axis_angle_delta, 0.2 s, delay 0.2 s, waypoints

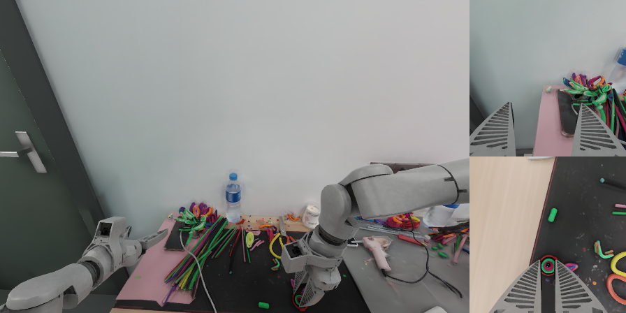R 330 -159 32, -2 12 -99, 98 18 0, 23. L 500 320 96, 88 -8 -47, -9 -100 0, 119. Base. Camera 42 27 615, 89 0 -46, 0 -100 0

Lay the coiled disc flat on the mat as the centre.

right position: 0.0 0.1 -1.1; rotation: 0.73 0.20 -0.65 0.7; gripper: 2.4
left position: 0.0 0.1 0.0; rotation: 0.57 0.15 0.81 0.1; gripper: 11.8
base: 0.0 0.0 0.0
